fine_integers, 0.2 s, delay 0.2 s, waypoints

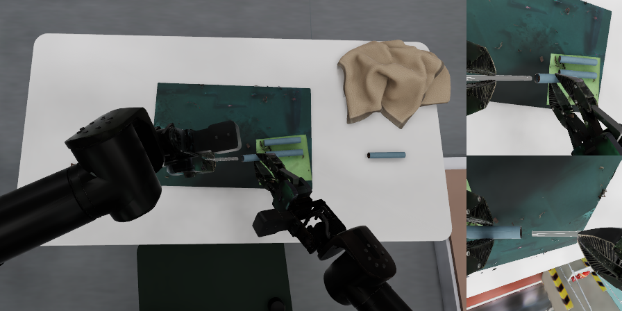R 424 -154 80, 75 37 -55, 65 -28 70, 17. L 424 -31 141, 2 -36 -93, -100 -5 -1, 6. Camera 308 -34 850, 17 -7 -98, -10 -99 5
42423,-15353,8048,19116,17049,13313,1733,42436,-3129,14112,20706,-19779,3987,632

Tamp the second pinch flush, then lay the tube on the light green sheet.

42118,-18338,7048,20582,19285,9148,1060,42537,-2134,8112,19135,-18218,6232,0
